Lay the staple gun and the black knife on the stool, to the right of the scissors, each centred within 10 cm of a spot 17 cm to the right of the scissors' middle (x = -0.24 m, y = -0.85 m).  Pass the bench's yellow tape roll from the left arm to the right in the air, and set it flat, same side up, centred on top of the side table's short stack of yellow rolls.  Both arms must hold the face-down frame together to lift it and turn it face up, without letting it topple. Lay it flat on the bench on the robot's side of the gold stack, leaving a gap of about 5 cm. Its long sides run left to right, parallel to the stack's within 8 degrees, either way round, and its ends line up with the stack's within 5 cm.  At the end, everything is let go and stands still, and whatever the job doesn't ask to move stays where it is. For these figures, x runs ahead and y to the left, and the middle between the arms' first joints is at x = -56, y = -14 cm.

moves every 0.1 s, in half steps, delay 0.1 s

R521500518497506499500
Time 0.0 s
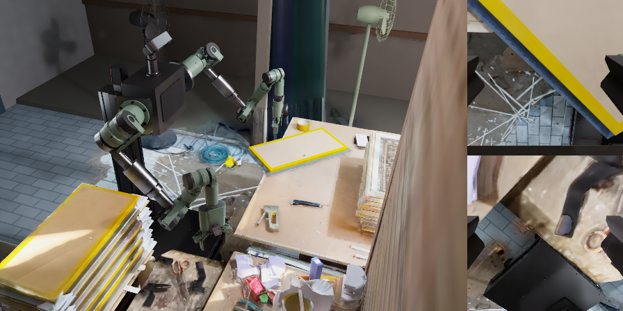C534 R482797528501600497410499457076e450773564 L562795742502600500469501405077e525771773

R543500537495512498500
R571500561493518498500
R589500574490524497500
R600498583489524498500
R602498586489526498500
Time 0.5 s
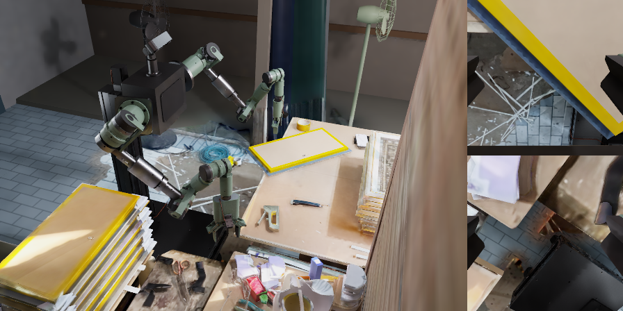C534 R497797540500599490403498474076e455769579 L562795742502600500469501405077e524771773

R602496588488526496500
R602498588488526496500e528462547
R602500586489524498500e531460527
R600502581489522498500
R590506572492518496500
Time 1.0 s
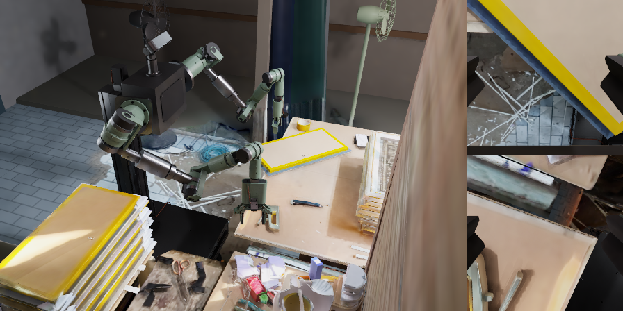C534 R523798561498598479400498502076e463758594 L562795742502600500469501405077e524771773

R578512567495510498500e534458505
R571526559e531466487
R566534553497500499500
R552532545
R542524538
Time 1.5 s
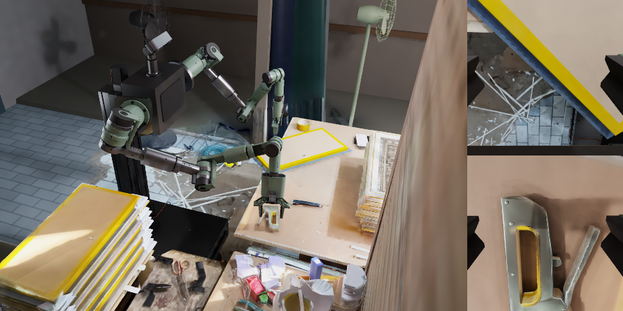C534 R542805576497597475400500510076e471748596 L562795742502600500469501405077e525771773

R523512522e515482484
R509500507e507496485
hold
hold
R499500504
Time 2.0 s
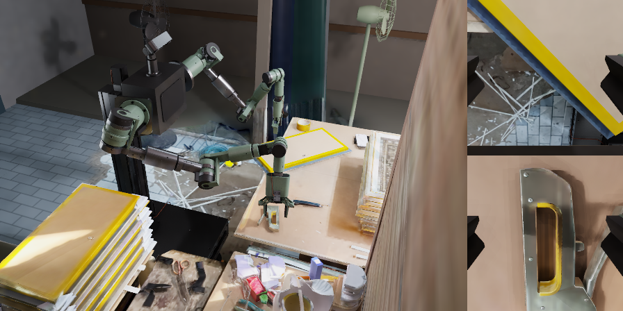C534 R547807580498597475400500509076e474745595 L562795742502600500469501405077e525771773

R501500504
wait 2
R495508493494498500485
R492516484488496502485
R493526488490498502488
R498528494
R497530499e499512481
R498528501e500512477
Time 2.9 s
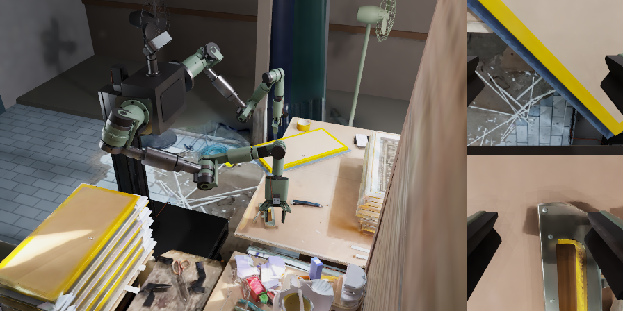C534 R546812578498595469400501508058e472746595 L562795742502600500469501405077e525771773

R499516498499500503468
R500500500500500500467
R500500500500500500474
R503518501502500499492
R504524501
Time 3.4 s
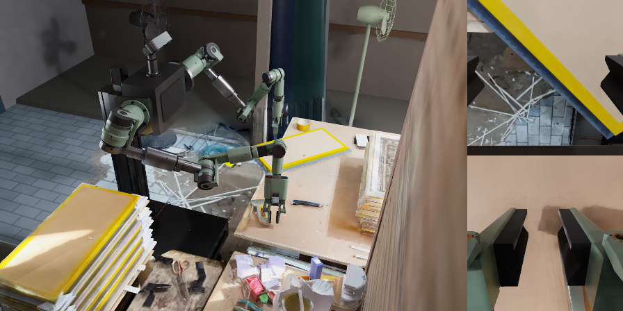C534 R545811578497595469400499507022e473746595 L562795742502600500469501405077e525771773

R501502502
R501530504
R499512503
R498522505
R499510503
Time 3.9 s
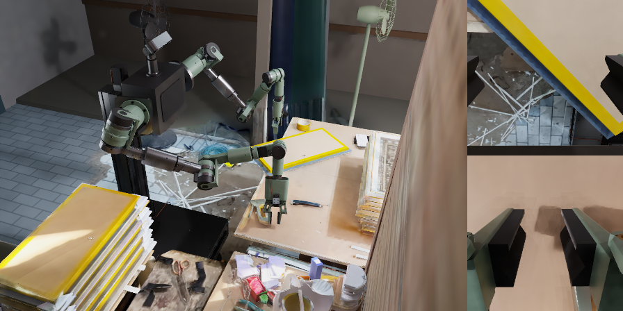C534 R546812578497595469400500507025e472746595 L562795742502600500469501405077e525771773

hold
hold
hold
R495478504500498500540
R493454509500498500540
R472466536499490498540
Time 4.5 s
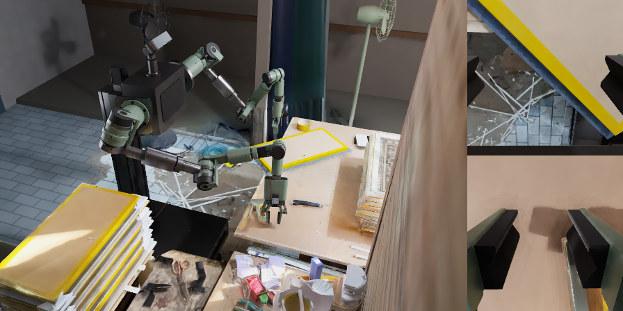C534 R544811579497595469400499507044e471748596 L562795742502600500469501405077e525771773

R454486559499482498522
R449502559500484500510e462548512
R463502543500488500500e476536492
R481502518498492501500
R493502505
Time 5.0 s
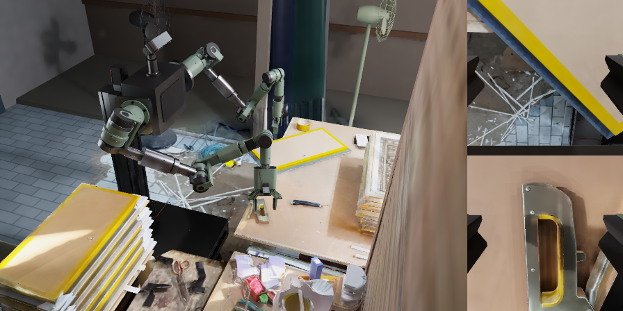C534 R535807591502595469400500495073e465755600 L562795742502600500469501405077e525771773

R500500500
hold
hold
R499512496500498500487
R495524493500496500487
R495528493501496502489
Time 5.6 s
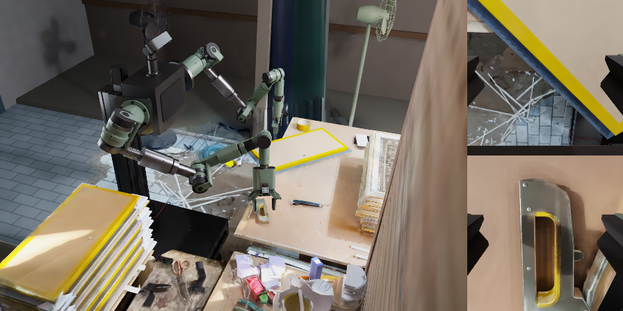C534 R535809591502595469400500493066e464757599 L562795742502600500469501405077e525771773

R499528496e500512470
R500526500e503510467
R499526496
R499514498500500500468
R500504500500500500468
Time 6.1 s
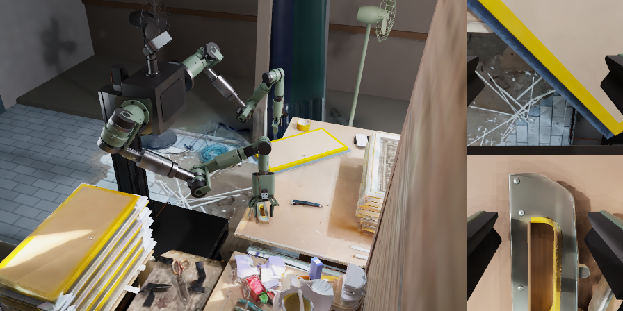C534 R534815590502595469400500492055e463760595 L562795742502600500469501405077e525771773

R502500499500500500476
R502500499500500500484
R500500500500500500484
R501500502500500500484
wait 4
R500474500
R500446500
R493422492499504498490
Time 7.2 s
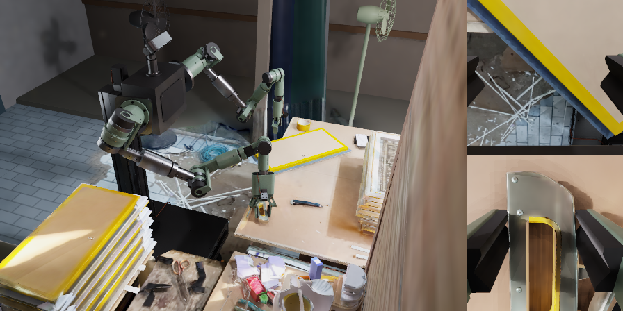C534 R534813590501595469400499492044e463759594 L562795742502600500469501405077e525771773

R486408484499506498490
R460430449500516500490e515500452
R435456420500528500490e500520430
R421476401498532501490
R419486400500532500490
